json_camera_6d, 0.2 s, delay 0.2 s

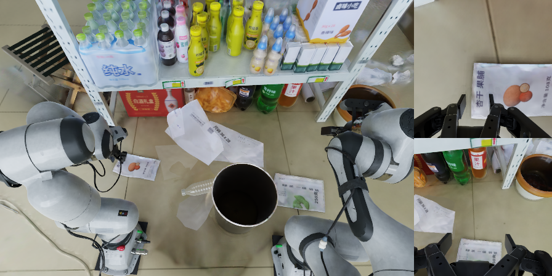R 465 -15 888, 4 4 100, 100 9 -4, 90. L -438 111 1212, -1 53 85, 98 17 -9, 43. Camera 1138, 2 -52 -85
{"right": {"position": [0.465, -0.015, 0.888], "rotation": [0.086, -0.996, 0.036, 0.996, 0.085, -0.039], "gripper": 0.090}, "left": {"position": [-0.438, 0.111, 1.212], "rotation": [0.191, -0.831, 0.522, 0.982, 0.169, -0.091], "gripper": 0.043}}

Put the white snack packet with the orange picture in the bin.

{"right": {"position": [0.465, -0.015, 0.888], "rotation": [0.086, -0.996, 0.036, 0.996, 0.085, -0.039], "gripper": 0.090}, "left": {"position": [-0.434, 0.123, 1.226], "rotation": [0.200, -0.833, 0.515, 0.980, 0.178, -0.093], "gripper": 0.044}}
